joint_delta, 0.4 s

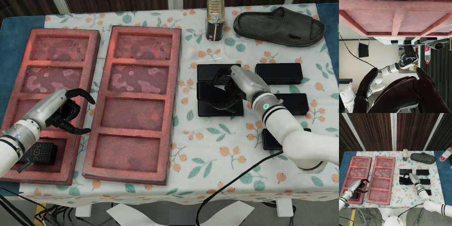R joints 42 -92 20 -95 -35 48 -19, 429 -79 101, -1 92 -39, 100 1 -1, 54, tips -36 88 124, -51 132 138, -41 82 79, -53 83 61, -69 81 50. L joints 9 -89 -55 -98 -28 -6 118, 353 230 133, -1 -95 -31, 100 -1 1, 67, tips 36 84 124, 57 139 138, 53 77 89, 60 78 64, 75 77 52. Camera 1 -3 890, 43 5 -90, 2 -100 -4

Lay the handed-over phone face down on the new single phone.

R670421453542739676262484 L585581466486577519584507t500500500
